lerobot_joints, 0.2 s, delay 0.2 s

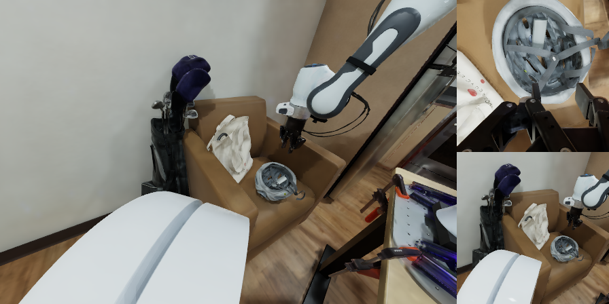R joints 1 33 -4 -127 -7 158 -63, 526 -32 97, -2 -7 -100, -92 39 -1, 43. Camera 333 600 472, 53 -61 -59, -70 -71 10
{"j1.pos": 1.3, "j2.pos": 32.8, "j3.pos": -4.0, "j4.pos": -127.2, "j5.pos": -7.0, "j6.pos": 158.4, "j7.pos": -62.9, "grip.pos": 49}

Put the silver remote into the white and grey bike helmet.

{"done": true}
